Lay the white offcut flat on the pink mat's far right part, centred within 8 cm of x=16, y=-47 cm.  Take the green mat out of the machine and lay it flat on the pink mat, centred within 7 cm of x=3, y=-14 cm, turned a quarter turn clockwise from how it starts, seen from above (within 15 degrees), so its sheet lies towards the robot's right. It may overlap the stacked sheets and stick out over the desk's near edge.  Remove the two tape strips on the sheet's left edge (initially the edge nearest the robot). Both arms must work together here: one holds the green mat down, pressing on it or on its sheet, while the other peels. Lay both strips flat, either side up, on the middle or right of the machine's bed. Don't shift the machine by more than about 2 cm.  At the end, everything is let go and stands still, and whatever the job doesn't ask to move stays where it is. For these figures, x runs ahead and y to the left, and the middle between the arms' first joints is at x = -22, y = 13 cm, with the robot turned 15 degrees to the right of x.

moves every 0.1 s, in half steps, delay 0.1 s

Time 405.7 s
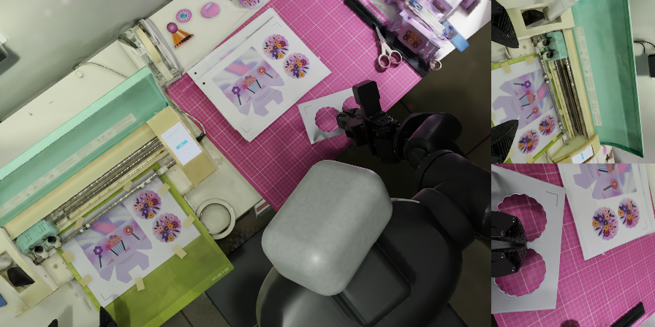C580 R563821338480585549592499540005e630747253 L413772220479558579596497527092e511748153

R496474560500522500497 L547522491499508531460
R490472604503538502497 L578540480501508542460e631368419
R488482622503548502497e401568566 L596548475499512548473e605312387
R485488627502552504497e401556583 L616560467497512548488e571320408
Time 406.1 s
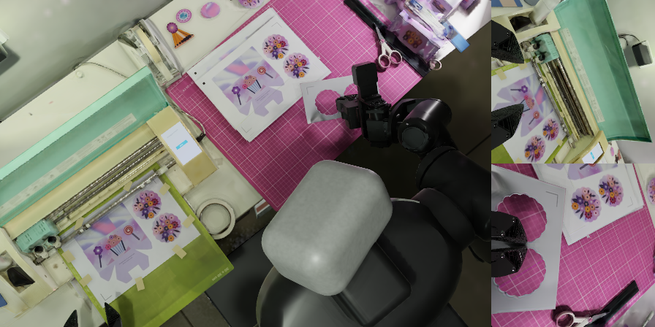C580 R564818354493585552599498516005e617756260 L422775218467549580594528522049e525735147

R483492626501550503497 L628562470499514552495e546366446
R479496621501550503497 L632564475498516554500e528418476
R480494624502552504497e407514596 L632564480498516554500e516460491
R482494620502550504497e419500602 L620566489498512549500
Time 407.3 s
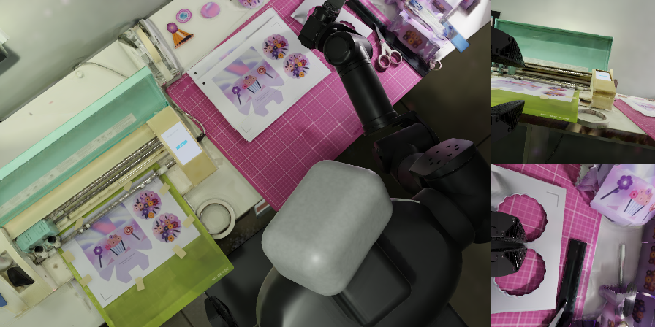C580 R559828403530585544583499445005e580758300 L481811224443505582511599501045e535726146

Re517496511 L570550550498500525500
Re517496511 L535528526499500512500e486540524
L514512514
R499502497
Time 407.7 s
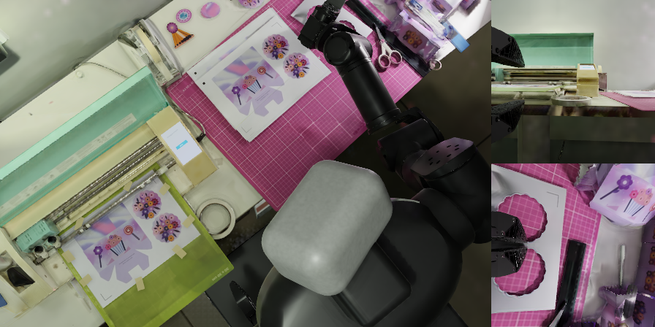C580 R560828404530584544583500445004e582757302 L490817230443500582501600500045e534735151

hold
hold
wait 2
R497500501500500500530 L491508513
R499500502500500500530 L485516526
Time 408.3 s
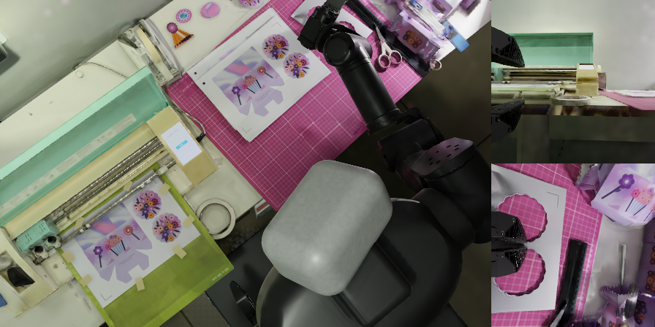C580 R560828404530584544583499445008e582757301 L490818230443501582501600500045e532736152

R500470500500500500525 L477512535
R500442500500500500510 L474506538e465522495
R500428507e520496509 L474502538e458520491
R503432507e521494512 L482496545
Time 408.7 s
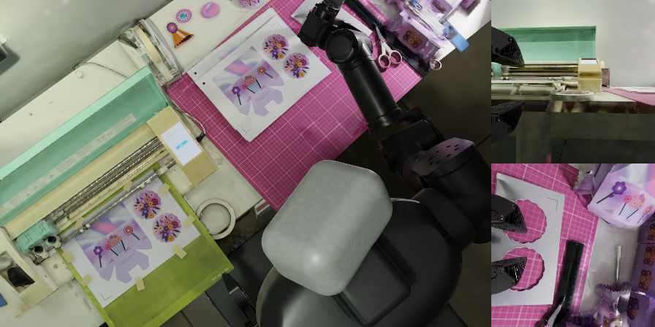C580 R559820403530585543583499445033e583757302 L484821237442501582501600499045e529740153

R502460504 L479496542
R499486502 L475496537
L486496522e470512494
L494496508e475506490
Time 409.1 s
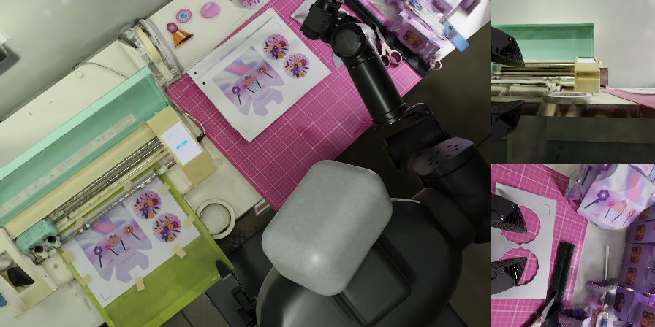C580 R559815404530585544583500445033e585757303 L481821243442501582501600500045e525743153

L506498506
L505498503
L503498502
hold
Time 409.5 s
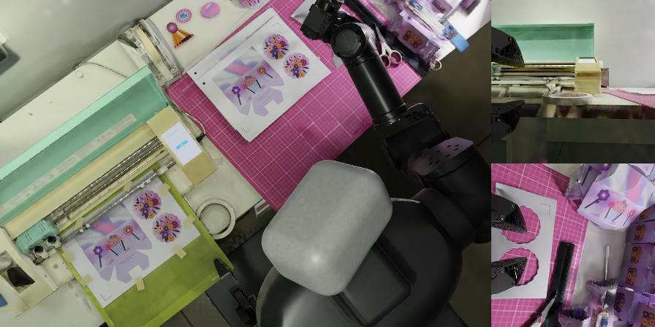C580 R559815404530585544583499445033e586757302 L481820244443500582501600500045e522744152

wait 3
R508494491500486500500 L500500500498500499460
R519488482500472500500 L500500500498500499460
R538480472503460499500 L500498500500500500464
R542476466503452499500 L499500497500500500484e471506490
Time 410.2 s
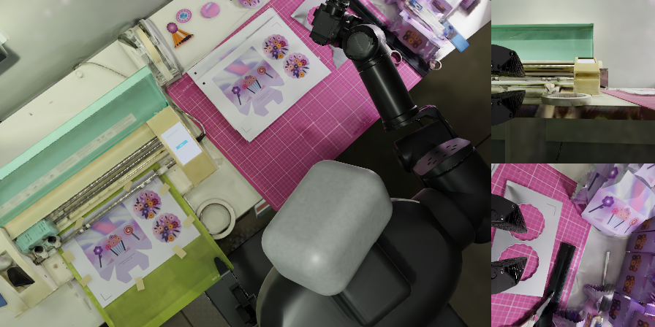C580 R561812400520585549592500462033e596757300 L481820244443501582501600500002e522743152

R547474462503450499500 L514500478e470500484
R547474462503448499500 L531502465
R547474462502448497500 L540502452
R548474460502450497500e604450478 L540502445
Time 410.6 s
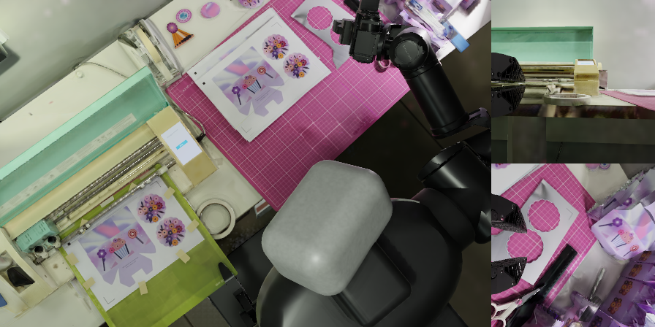C580 R568808393502584554600501495033e616752295 L484820240443500582501600500002e519743150

R546474461502448497500 L538494446e492484480
R547476462502448497500 L535486451e488482475
R551474464502450497500 L524464471
R550476461502450497500 L512444486502500501499
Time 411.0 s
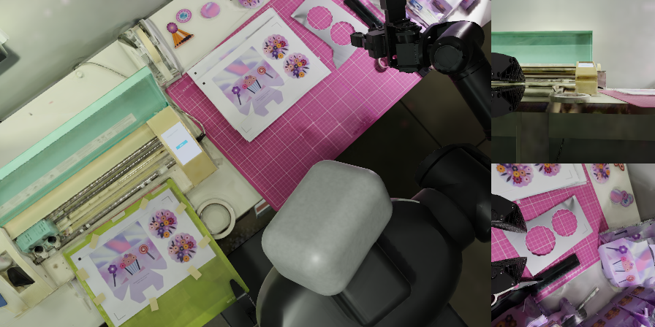C580 R576802384478583551593501537033e638738291 L492817230443501582502600500002e519738146

R543482469502460497500 L502458494
R535486473502470497500 L501486496
R519492486501484498500 Le483502496
R509498497 Le483504496
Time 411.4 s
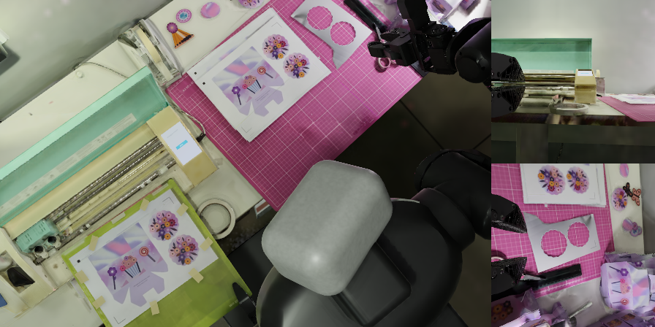C580 R582799379469583546582499557033e648727287 L492812229443500582501600500002e519735142

hold
L497496501
hold
hold
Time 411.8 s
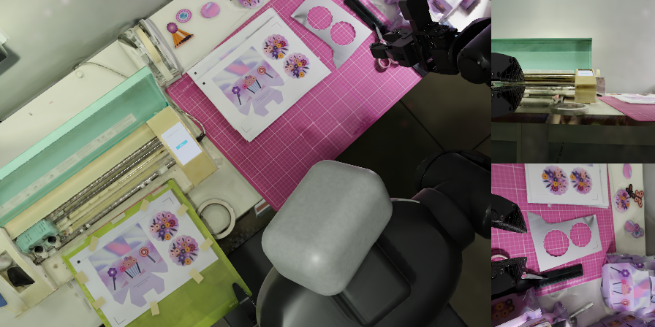C580 R582799379468583546582499558033e649726287 L492812229443500582501600501002e518735142

hold
hold
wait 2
L500466500
L501432498
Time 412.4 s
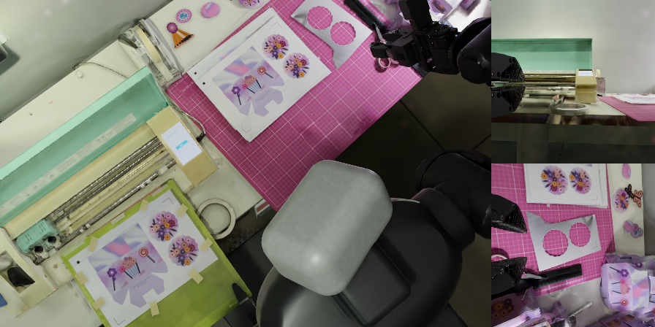C580 R582799379468583546582499558033e649726287 L491810229443500582500600501002e517732140

L513404502500510500499
L520394506498520499499
L530424513498534499499
L538462518498542499499
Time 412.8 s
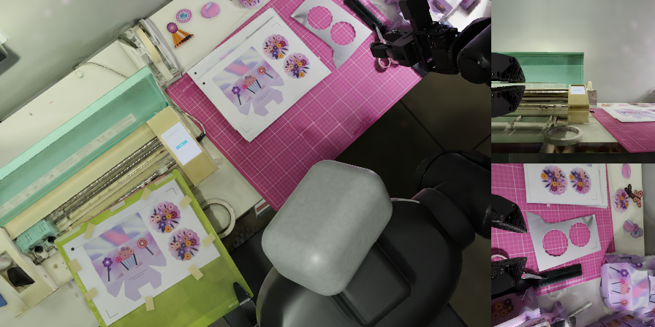C580 R582799379468583546582499558033e649726287 L494793231451500587500600500002e511723133

L548488522500546500499
L558490525500548500499
L570496525500548500499
L578496528500546500499
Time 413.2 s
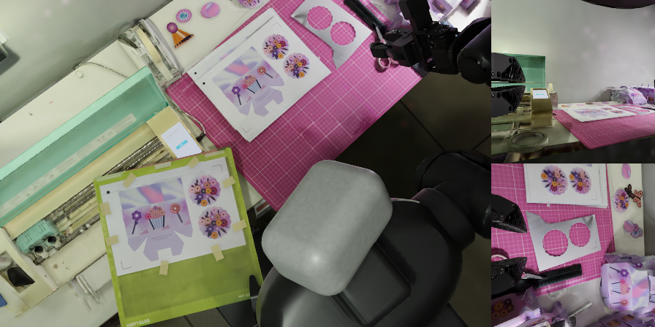C580 R582799379468583546582499558033e649726287 L507789236486500599500600500002e494720129

L581498533500546500499
L579498536501546498499
L567498547503546499499
L559498556502546501499
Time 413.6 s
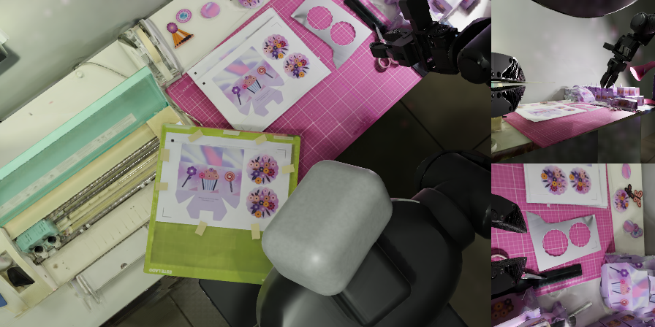C580 R582799379468583546582499558033e649726287 L521790242515501599501600499002e484723132

L545496566502546501499
L537494573502546501499
L525496577503546502499
L520498578504546501499
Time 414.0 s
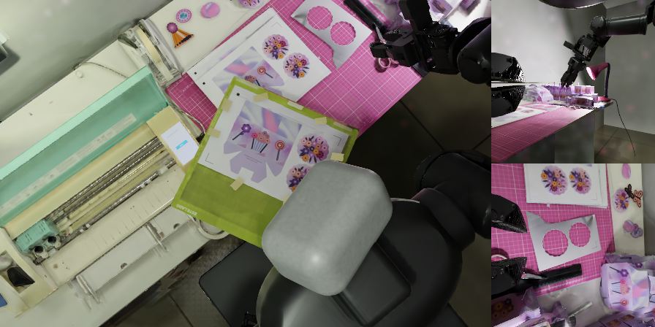C580 R582799379468583546582499558033e649726287 L532790257551501586501600498002e472734142

L505506578503546502499
L494512580503544502499
L488548572505538503499
L489584563504532505499
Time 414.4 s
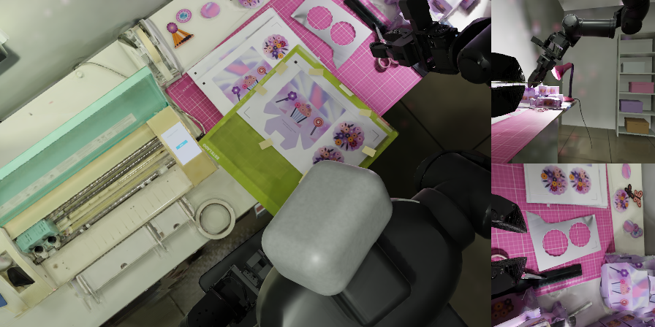C580 R582799379468583546582499558033e649726287 L533794270575499566501600500002e464746160

L494614537502518504499
L497622519503504502499
L503618502
L504602501499500502499
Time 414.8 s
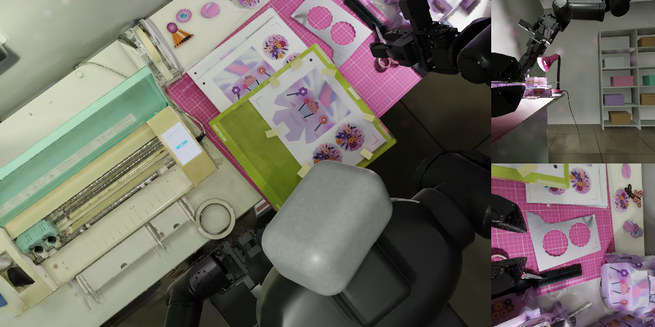C580 R582799379468583546582499558033e649726287 L533817274580500560498600502002e466756178

L501566506
L502540504
L502524501
L502522501
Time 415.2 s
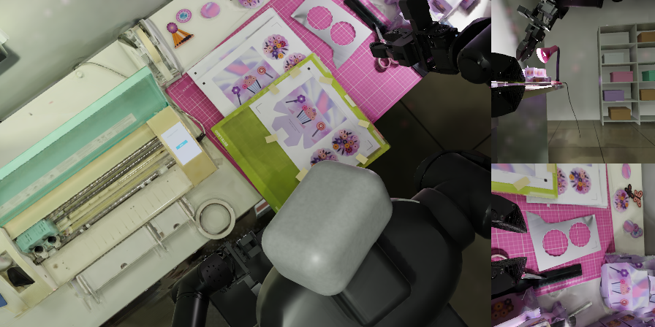C580 R582799379468583546582499558033e649726287 L532827274580500560498600503002e470760185

L502514501
L503506502
hold
hold
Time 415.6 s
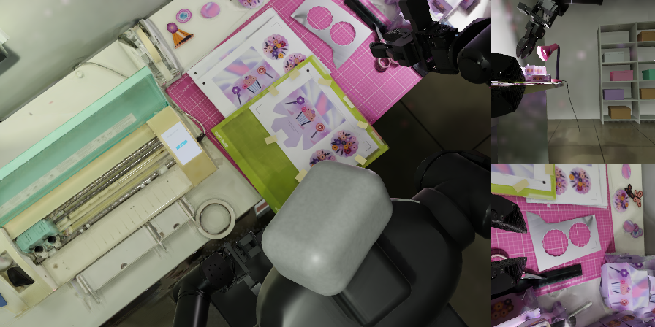C580 R582799379468583546582499558033e649726287 L532829274580500560498600502002e471760187

hold
hold
R491504484500498500467 L502500501500500500529
R480508469500496500467 L500500500500500500529
R466516446500492500476 L478500483500500500524
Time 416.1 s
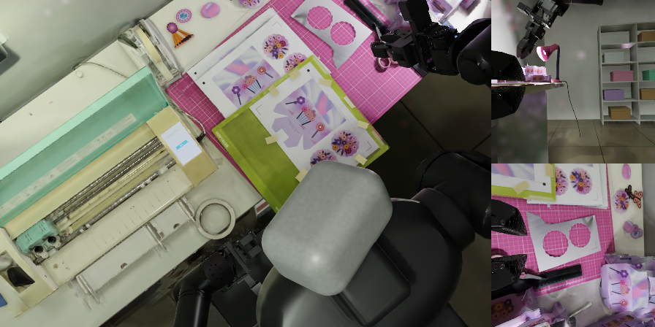C580 R580799377468583546581499558005e649726286 L533828275580500560498600503021e470760186

R460520434500490500495 L456500468499500502510
R455522424497490501500 L434502451
R455522424497490501500 L429500445
R454522426499490502500 L450470457501506513500
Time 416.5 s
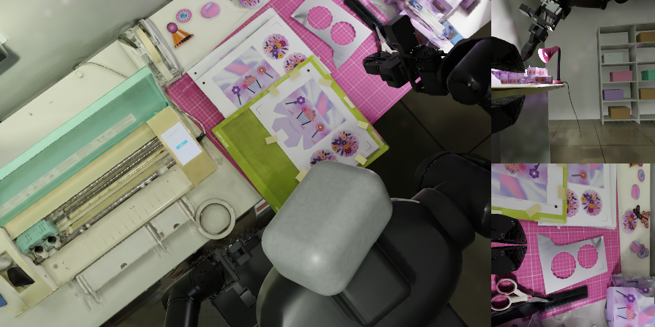C580 R572803364465583544577499564000e649727280 L522827267580500560497600503030e465756181

R453522423500490500500 L475440476505512525500
R453522423498488499500 L493418500510518538500
R451522422497488501500e491518470 L499424509511522548500
R455522424499490502500e491520467 L510444528514526551500
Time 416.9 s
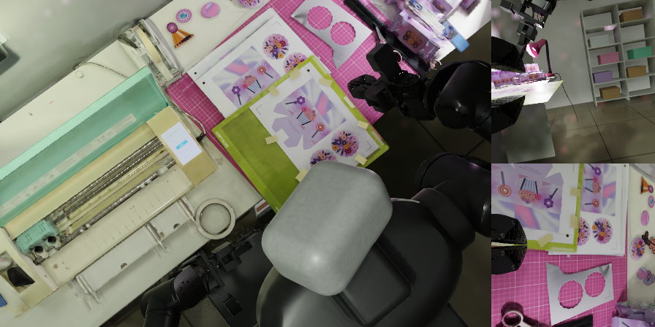C580 R564807350462583542572498569000e649729275 L519816266584520551472595509030e455749174

R450522421499490502500 L517470543514526551500
R452524424497490501500 L520480552516526552500
R453528423497490501500 L525482553514526551500
R462544438499492502500 L525482556514526551500
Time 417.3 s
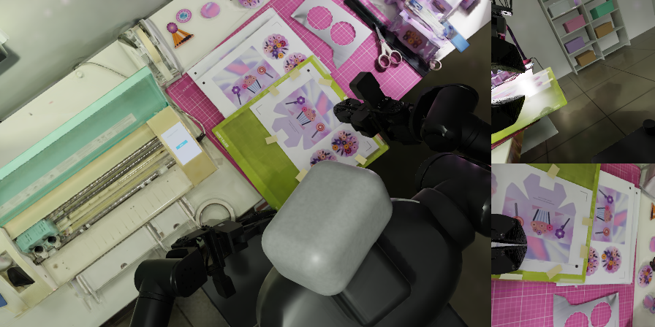C580 R555812336460583539567498574000e648732271 L522813275579548539441577524030e450746180

R468558447499492502500 L525480556515526549500
R486564467 L526482554514526551500
R494558484 L526486554514526551500
R498540496e487518494 L530496552514526551500
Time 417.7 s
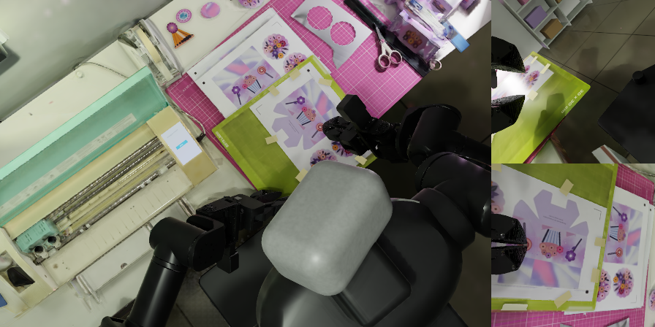C580 R551823330458583538565499576000e646734270 L526811285563572531423549542030e451750197

R498526496e488514492 L534506547514526551500
R497514498 L544520539514528551500
R498512499 L546534536513528552500
R497510498 L541536525508522542500e542492596
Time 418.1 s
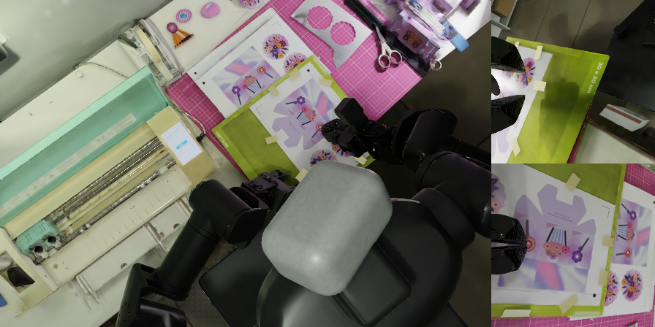C580 R551827330458583537565499576000e645736270 L532816294537588530421513559030e459753217

R497510498 L535530519508518532500e530484581
R497506498 L508520510504510519500
R501504496 L506508499500504507500
R501504496 L497504498
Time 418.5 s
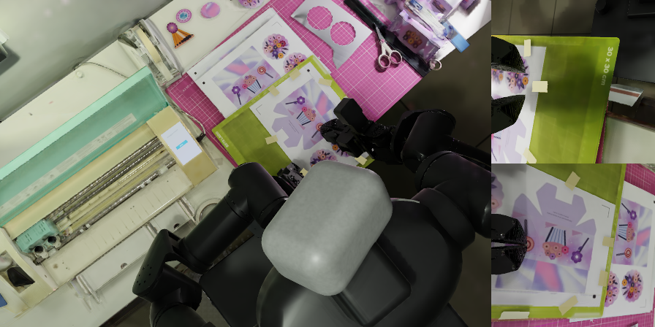C580 R551827330458582538565499576000e644736270 L536819297527591531425500566030e465752228

R501504496
R501502496
R501502496
R499502497
R499502497
R501502496
R501502496
hold
R501502498 L497518501
R501504498 L494536501
R501504498 L491538499
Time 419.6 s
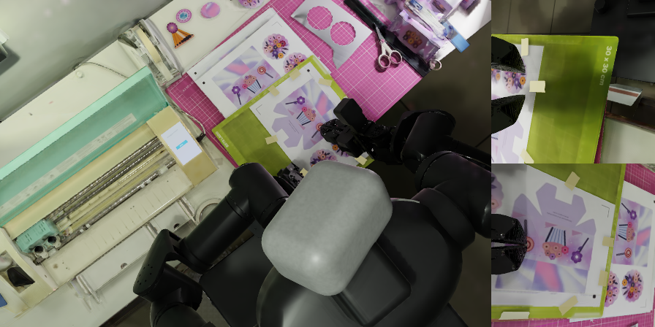C580 R551827330458582538565499576000e644736269 L537823297527591531424500565030e464752228

R501504498 L491530499e476482510
R501504498 L496520499e477482513
R501504498 L489518502
R501504498 L496510499
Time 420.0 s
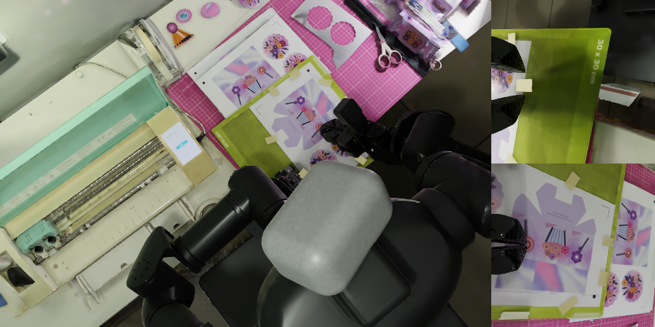C580 R551827330458582538565499576000e644736269 L536827296527591530424500566030e462750229

R501504498
R501504498
R501504498
R501504498
R501504498
R501504498
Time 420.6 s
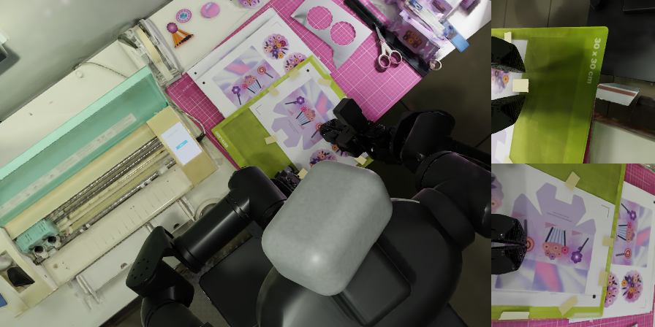C580 R550827330458582538565499576000e644736270 L535828296526592530425500566030e461750229

R504504498
R504504498
R504504498
R504504498
R504504498
R504504498
R504504498 L500500500500500500470
R504504498 L500500500500500500470
R504504498 L500500500500500500478
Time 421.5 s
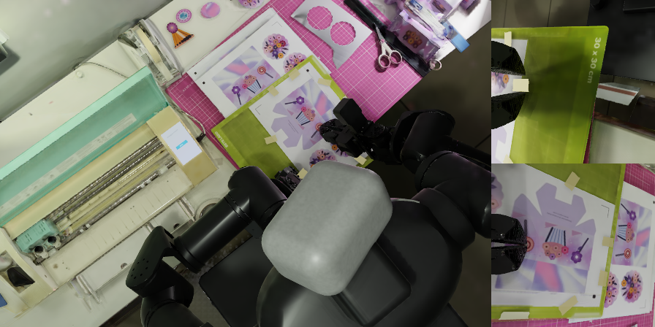C580 R550827330457582538565499576000e644736270 L535828297526592531424499566017e461750229

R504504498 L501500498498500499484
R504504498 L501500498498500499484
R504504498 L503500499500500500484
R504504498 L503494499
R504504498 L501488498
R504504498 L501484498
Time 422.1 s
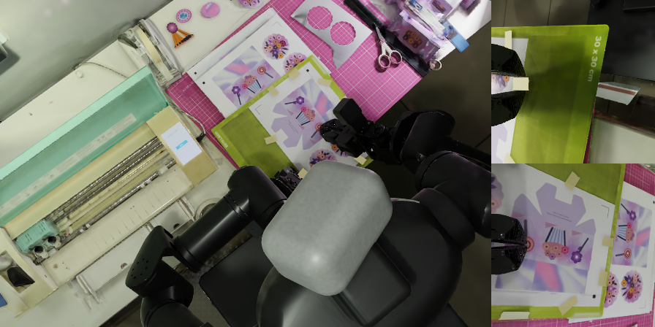C580 R550827330457582538565499576000e644736270 L535827297526592531424499566017e461749230

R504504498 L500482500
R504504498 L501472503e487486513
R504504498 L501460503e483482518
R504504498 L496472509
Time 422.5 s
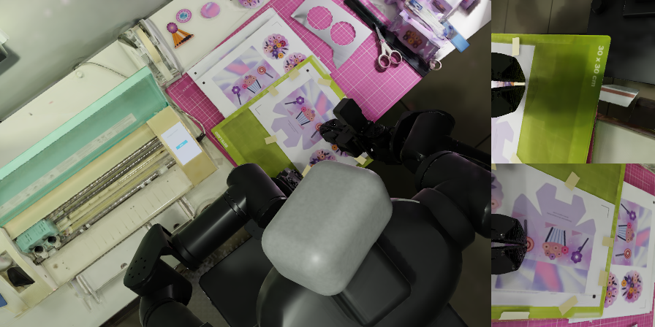C580 R550827330457582538565499576000e644736270 L536822296526592530424501565000e460748231

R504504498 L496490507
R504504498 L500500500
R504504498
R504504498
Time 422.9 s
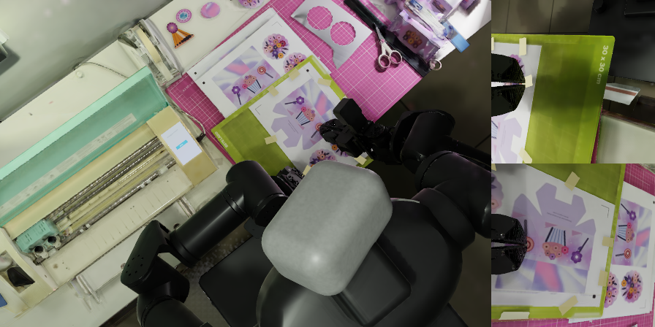C580 R550827330457582538565499576000e644736270 L536820296526592530424500565000e459747232

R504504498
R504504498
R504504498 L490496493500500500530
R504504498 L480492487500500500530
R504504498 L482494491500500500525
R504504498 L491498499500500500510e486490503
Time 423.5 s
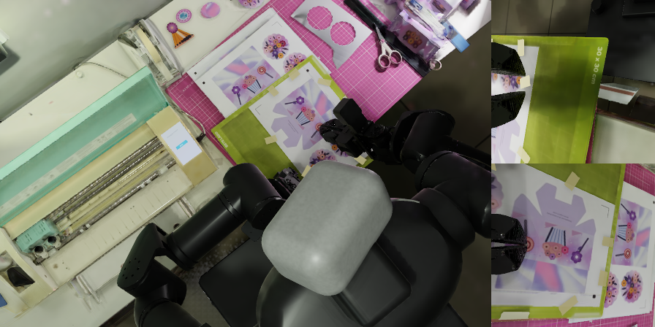C580 R550827330457582538565499576000e644736270 L533820294526592530425500566027e458747231

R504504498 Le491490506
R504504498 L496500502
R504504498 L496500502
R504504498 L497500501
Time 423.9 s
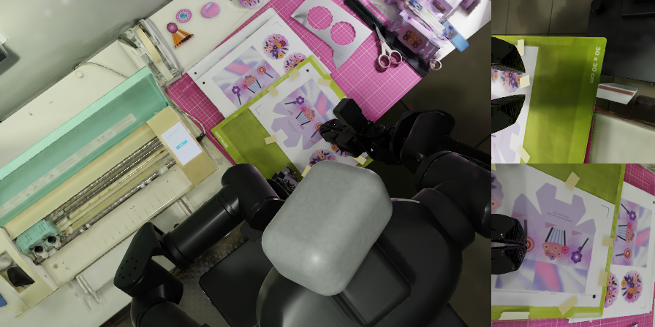C580 R550827330457582538565499576000e644736270 L534819294527592530425500566029e457747231

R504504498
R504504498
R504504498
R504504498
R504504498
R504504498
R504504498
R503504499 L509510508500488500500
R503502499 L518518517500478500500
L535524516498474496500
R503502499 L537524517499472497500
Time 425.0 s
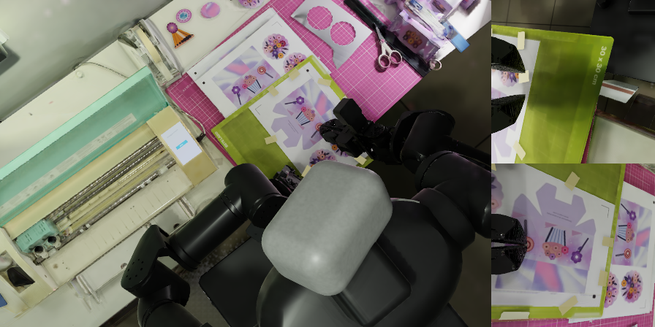C580 R550827330457582538565499576000e644736270 L535822297522592534417499556029e461750230

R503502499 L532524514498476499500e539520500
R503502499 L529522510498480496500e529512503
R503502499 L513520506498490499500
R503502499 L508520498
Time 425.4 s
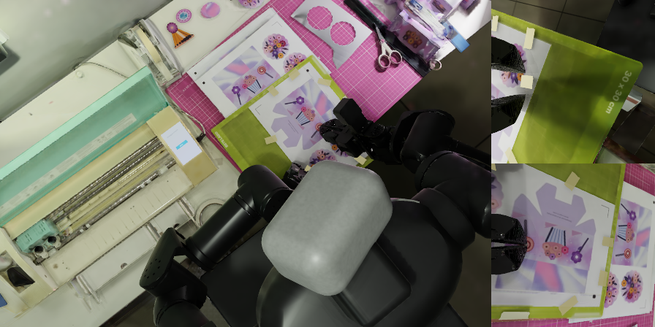C580 R550827330457582538565499576000e644736270 L539826300518591536410500544029e468753229

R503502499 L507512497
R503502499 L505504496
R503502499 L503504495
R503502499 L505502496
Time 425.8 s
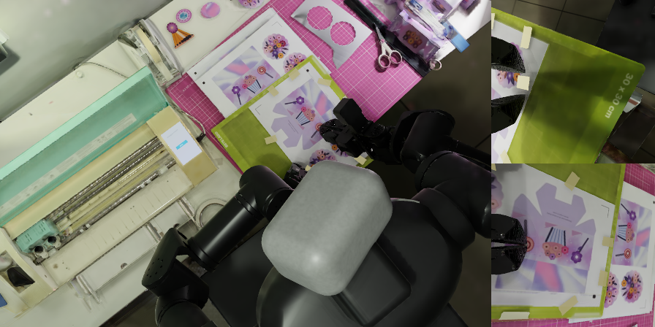C580 R550827330457582538565499576000e644736270 L540828301517592536410500543030e468753229

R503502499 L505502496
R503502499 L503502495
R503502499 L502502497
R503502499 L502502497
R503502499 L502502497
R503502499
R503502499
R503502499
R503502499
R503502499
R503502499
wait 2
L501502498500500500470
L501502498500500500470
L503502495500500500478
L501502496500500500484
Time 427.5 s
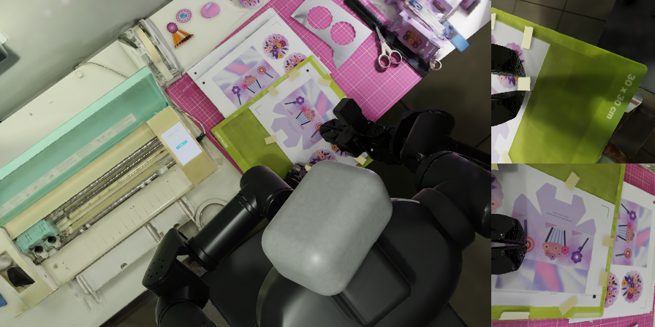C580 R550827330457582538565499576000e644736270 L540828301517591537410500543017e469753229

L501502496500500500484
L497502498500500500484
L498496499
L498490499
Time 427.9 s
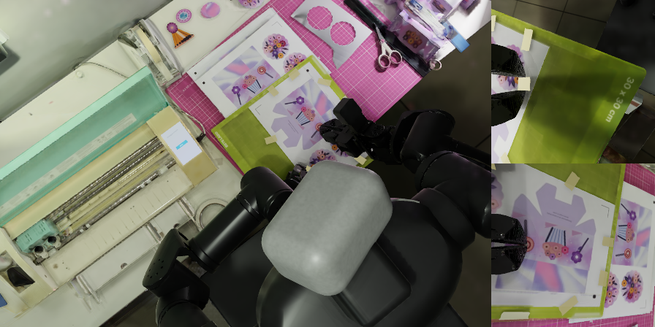C580 R550827330457582537565499576000e644736270 L540828300518591537410500543017e469754229

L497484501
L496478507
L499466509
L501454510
